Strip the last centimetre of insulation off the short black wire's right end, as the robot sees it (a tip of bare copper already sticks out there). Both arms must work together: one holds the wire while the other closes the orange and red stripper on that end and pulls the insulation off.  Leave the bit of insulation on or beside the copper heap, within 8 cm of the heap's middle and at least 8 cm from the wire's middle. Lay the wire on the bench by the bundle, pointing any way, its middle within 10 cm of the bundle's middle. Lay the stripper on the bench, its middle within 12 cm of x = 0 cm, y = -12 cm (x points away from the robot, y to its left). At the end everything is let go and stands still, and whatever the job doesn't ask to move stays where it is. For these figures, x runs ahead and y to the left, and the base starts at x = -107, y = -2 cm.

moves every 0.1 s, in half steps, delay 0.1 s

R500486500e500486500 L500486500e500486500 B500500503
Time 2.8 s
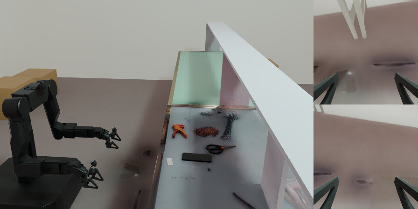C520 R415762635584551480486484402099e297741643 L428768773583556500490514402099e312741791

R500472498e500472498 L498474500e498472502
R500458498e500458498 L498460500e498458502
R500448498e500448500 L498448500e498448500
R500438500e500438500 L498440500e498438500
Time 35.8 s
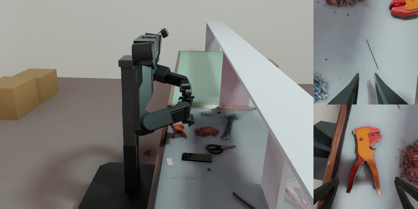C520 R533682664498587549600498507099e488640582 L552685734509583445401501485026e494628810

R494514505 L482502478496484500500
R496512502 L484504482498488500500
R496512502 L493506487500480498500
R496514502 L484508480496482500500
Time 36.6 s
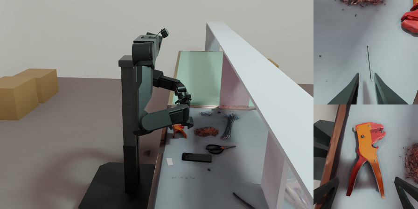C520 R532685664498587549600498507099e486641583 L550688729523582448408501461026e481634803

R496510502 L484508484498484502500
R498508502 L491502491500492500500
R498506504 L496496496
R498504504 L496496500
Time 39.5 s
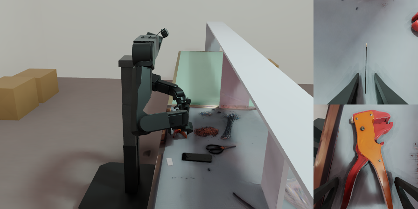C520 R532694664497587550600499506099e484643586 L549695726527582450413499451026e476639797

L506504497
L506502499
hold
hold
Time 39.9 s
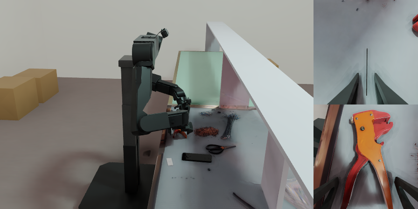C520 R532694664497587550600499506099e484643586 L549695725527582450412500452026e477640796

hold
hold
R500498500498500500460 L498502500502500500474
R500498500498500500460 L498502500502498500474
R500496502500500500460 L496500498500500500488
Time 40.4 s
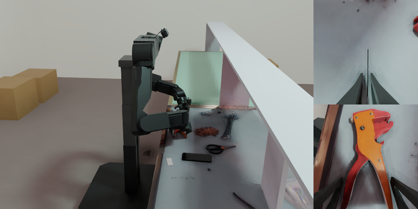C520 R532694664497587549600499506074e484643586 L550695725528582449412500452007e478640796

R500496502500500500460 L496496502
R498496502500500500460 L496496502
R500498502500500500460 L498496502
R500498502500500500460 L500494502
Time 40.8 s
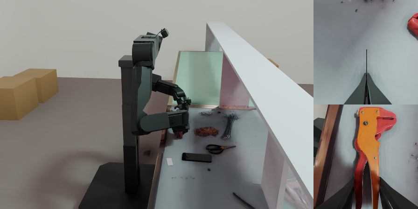C520 R532694664497587549600499506041e484643586 L549695725527582449412500453001e478640796

R500496502500500500460 L498494502
R500488500 L498484502
R502478500 L500474500
R502464500 L498460500
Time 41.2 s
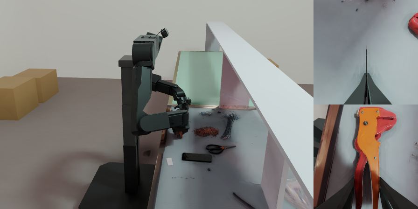C520 R532693664496587549600501506041e484643586 L549695725527582450412500452001e477640796

R504454498 L500446500
R506468495499498494490 L500458502
R507486489497498494490 L499478506
R507494487 L495490509
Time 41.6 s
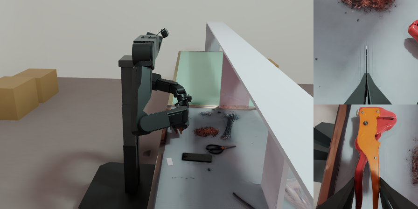C520 R531688666496586550600501505041e485643586 L550689724528582449412500452001e477639797

R507494487 L495490509
R507494487 L495490509
R507494487 L495490509
R505494491 L498492504
R502496498 L500494500
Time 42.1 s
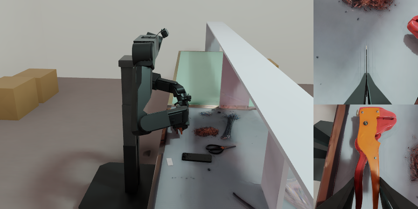C520 R531688664497587549600500506041e485642585 L549688725528582450412500452001e477639797

L500496500
hold
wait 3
R513494487500484500490 L501496490500514502500
R524490475500468500490 L504494479500530500500
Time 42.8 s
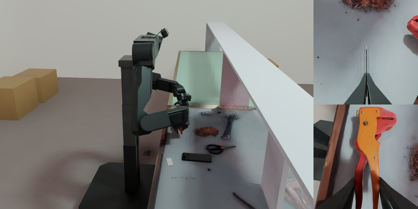C520 R532687664497587549600500506041e485642585 L549688725528582450412500452001e477639798

R544500461498466500490 L520496476502538498500
R540512460498468502490 L524500475502536498500
R532522462496468504490 L520506476502534498500
R531524469498468504490e565480505 L513508474502536502500
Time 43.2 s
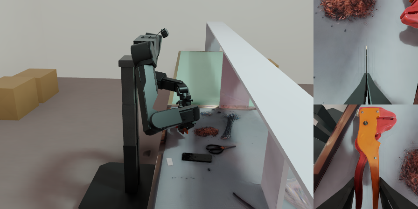C520 R537686657484587546593498537040e500637582 L550686719513582444403500478001e490638800

R534526482500472504490e565480507 L515508474502536502500
R527522487500472502490 L520506476502534498500
R514522501502486502490 L516508476502534500500
R499520510502496504490e539470492 L515508472502536500500
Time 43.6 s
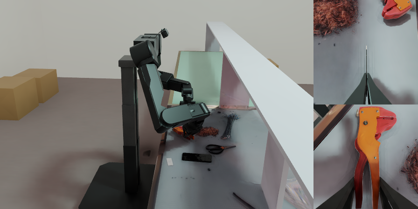C520 R544691651475588541583498555040e511632581 L550687714497582443400500505001e504639798

R494516503500500504518e529470489 L519506470500536500500
R496512480494500505518 L516506462500534500500
R501506486496502502534 L514508464502534500500
R502504496498502502520 L512506465500536500500
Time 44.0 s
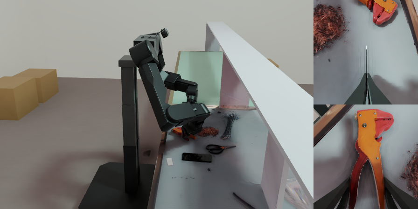C520 R543693653474587542582498557061e517628580 L551688710482582446405499531001e517638793

R500504498498502502521e523474492 L516506464500536498500
R500504500500502502512e529466489 L514506462500536498500e589478463
R502506482494500501506 L512506461500536500500e593470464
R499504492 L511506475506540497500
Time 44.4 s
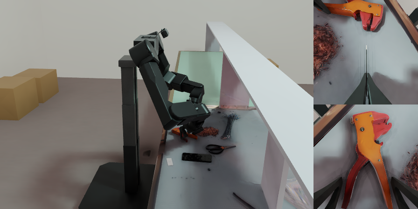C520 R544693653473587541582498557086e520625579 L551689703468581451417500555001e530637786

R494502505 L511508469504534498500
R492502505e523474494 L504504457500532500500
R492502503e527470493 L505500469500522500500e570458473
R505498487494498499500 L508500481502508496500e555458490
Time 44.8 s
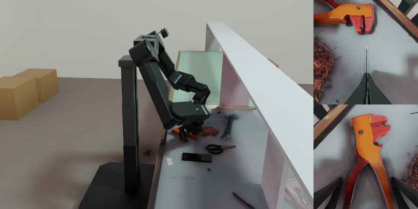C520 R542694654472586543583499556086e521624578 L551690697457581459431501573001e542634779

R512494497 L506508501506504495500
R502496504 L500508500
R502496504 L497508492
Re520476496 L499508486e531476489
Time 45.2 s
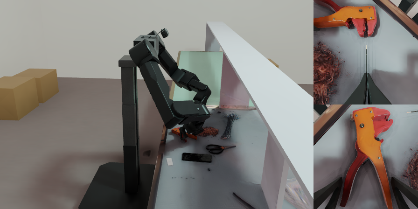C520 R543694653473587541583499556086e522621578 L552690696458582461433501575001e548630777

Re520476496 L494508483e537470486
R499500492 L506506503508506497500
L515500505
R496500502 L513502505
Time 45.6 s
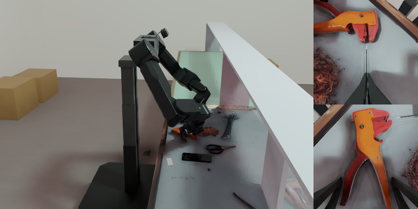C520 R543693652473587541583499556086e525619577 L549691693457581461434501575001e551628776

L510502503
L510500503
L510500503
L508498501
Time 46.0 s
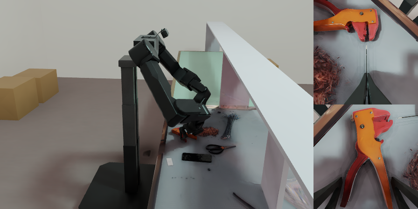C520 R543694652473587541583499556086e525619577 L550692693457581461434500575001e552627776

L504498500
R502496502
R502496502
hold
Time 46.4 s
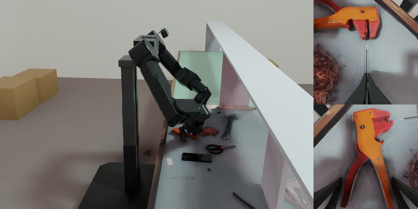C520 R543694652473587541583499556086e525619577 L551692693457582462434500575001e552627776

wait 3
L496500500
L494502501500502500500
L488500497e512486499
L485502495e516482498
L488500499
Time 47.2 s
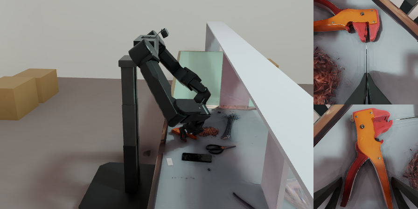C520 R543694652473587541583499556086e525619577 L549692692457582462434500575001e553626775

L486498497
L481496492
L477496488
L481496490e508494495
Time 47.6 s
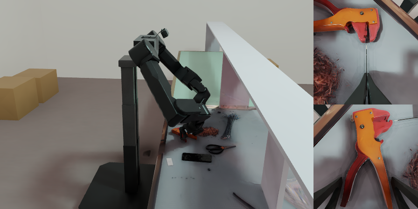C520 R543694652473587541583499556086e525619577 L549692692458583463434500575001e554625775

L477498488e508494495
L479498494500506500500
L491490489
L489492487
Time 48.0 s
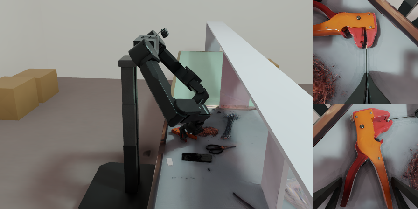C520 R543694652473587541583499556086e525619577 L546693691457582463434499575001e555625774

L484492482
L482492484
L482492486
L487494491
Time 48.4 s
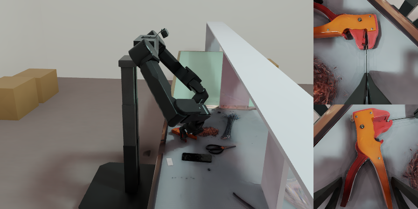C520 R543694652473587541583499556086e525619577 L546693690458583463434499575001e555625774

L487494491
L487496491
L485496492
L491496493
L494498497
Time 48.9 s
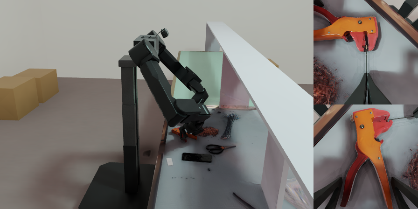C520 R543694652473587541583499556086e525619577 L545692689457583463435500576001e555625774

L496500498
hold
L496500498
hold
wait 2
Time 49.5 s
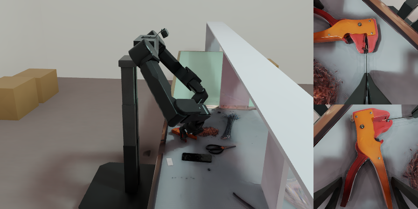C520 R543694652473587541583499556086e525619577 L545692689457582463435500576001e555625773

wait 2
R500498500500500500492
R500498500502498500492
hold
R502502496
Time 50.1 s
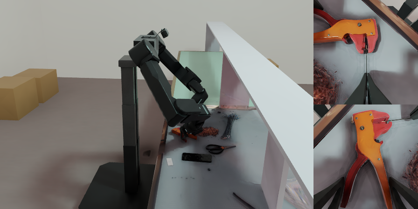C520 R543693653473586542583499556078e525619577 L544692689457582463435500576001e555625773

hold
hold
R502500500500498500494
R504498500500494500494
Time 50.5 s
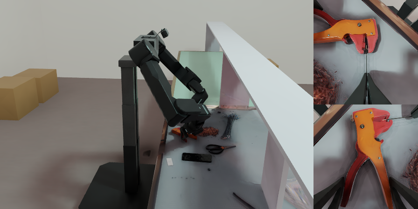C520 R543694652473587542583499556077e525618577 L544692689457582463435500576001e555625773

R508498501500490500490
R510498501500488500492
R511500507500488500488
R511498509500488500491e538480516
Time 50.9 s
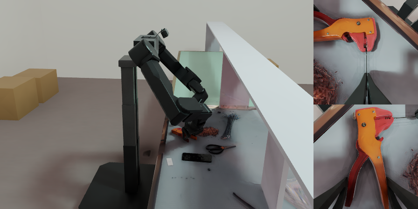C520 R544694651471587540579499561066e527617578 L544692689457582463435500576001e555625773

R511500509500486500486e542476520
R511500507500482500490
R511500509500484500476
R509500509500486502480
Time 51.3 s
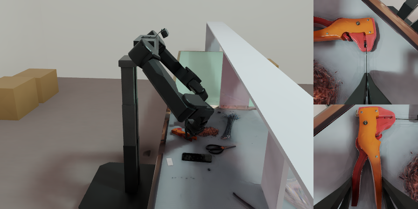C520 R546693652466587536572499570045e535613581 L544692689457582463435500576001e555625773

R507500507500492500460
R503500506500498500460
R498500504500500502460
R498500504
